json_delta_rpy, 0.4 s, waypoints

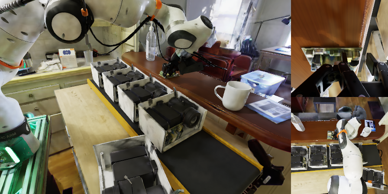R 724 125 186, -10 57 -82, -99 -16 2, 38. Camera 313 -607 496, 32 81 -49, 94 -35 3

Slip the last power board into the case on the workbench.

{"arm": {"position": {"x": 4.3, "y": 2.6, "z": -7.2}, "rotation": {"roll": -0.4, "pitch": -1.3, "yaw": -1.0}}}
